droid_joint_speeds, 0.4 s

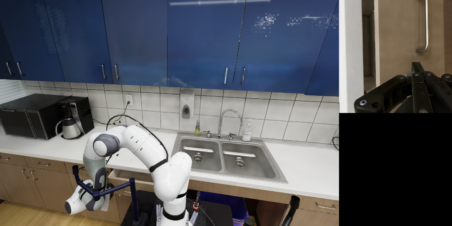R joints 77 56 12 -107 -73 102 64, 209 455 105, 84 -31 -44, -47 0 -88, 1. Camera -556 -90 1069, 90 18 -40, 20 -98 0

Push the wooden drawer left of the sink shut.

[-0.05, 0.00, -0.05, 0.00, -0.05, 0.06, -0.02, 1.00]
